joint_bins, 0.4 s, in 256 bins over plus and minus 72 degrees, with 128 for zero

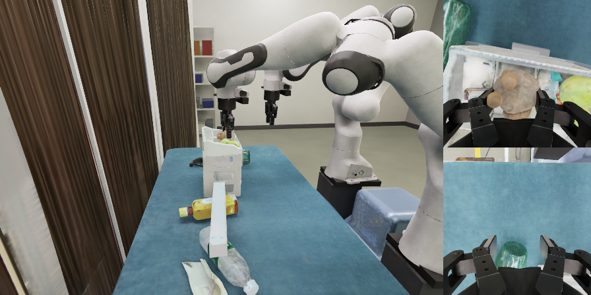R joints -2 -33 -21 -157 -14 125 118, 326 -390 249, 0 0 -100, -7 100 0, 55. L joints -6 44 -50 -78 34 106 64, 548 -210 239, -1 0 -100, -24 97 0, 46. Camera 582 743 521, -1 -94 -34, -100 1 -1

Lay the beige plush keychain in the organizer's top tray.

128 128 128 128 128 128 128 165 128 128 128 128 128 128 128 18
